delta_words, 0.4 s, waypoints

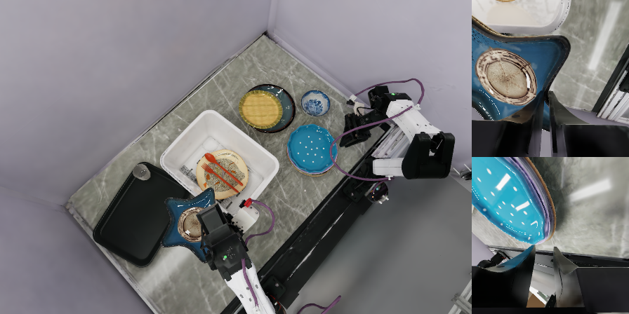R 420 1040 392, -53 84 -9, 83 54 14, 26. L -56 872 34, -2 96 28, 74 21 -64, 8. Camera 1119, 0 95 30, 100 0 0

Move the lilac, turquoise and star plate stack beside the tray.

R right 0 close 1 L left 118 down 75 near 39 tipaway 2 ccw 7 tipleft 1 close 8
